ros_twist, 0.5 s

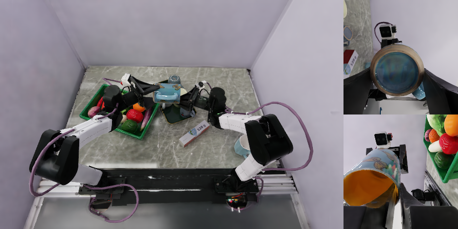R 337 -29 230, 43 90 -5, -7 -2 -100, 10. L 343 58 268, 58 -82 -3, 0 -4 100, 87. Camera -124 9 863, 51 -2 -86, -1 -100 2

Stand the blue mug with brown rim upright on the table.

right_twist: {linear: {x: 0.001, y: -0.004, z: -0.001}, angular: {x: 0.00, y: 0.00, z: 0.01}}
right_gripper: {position: 0.000}
left_twist: {linear: {x: 0.003, y: 0.002, z: -0.001}, angular: {x: 0.00, y: -0.01, z: 0.01}}
left_gripper: {position: 0.046}
